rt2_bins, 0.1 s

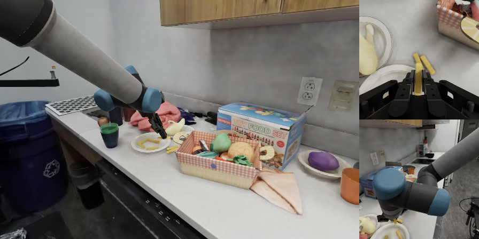R 608 235 78, 34 -27 -90, -62 -79 0, 11. Camera 167 -342 431, 63 68 -37, 73 -69 -2

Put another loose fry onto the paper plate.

0 125 132 125 128 127 128 255
